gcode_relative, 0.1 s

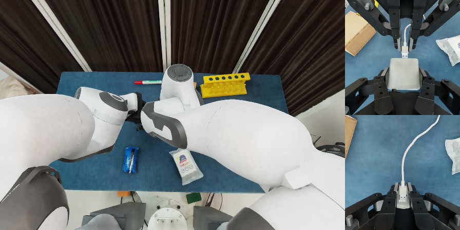R 469 24 112, -2 12 -99, -99 -17 0, 13. L 460 87 104, 11 -63 -77, -98 -18 0, 48. Camera 178 -14 879, 36 2 -93, 6 -100 0

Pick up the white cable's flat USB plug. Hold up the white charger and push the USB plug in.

T1 G91 G1 X0.0 Y1.4 Z0.2 A0.0 B0.0 C0.0 S0.3
T2 G91 G1 X-0.2 Y0.4 Z-0.3 A0.0 B0.0 C0.0 S8.3
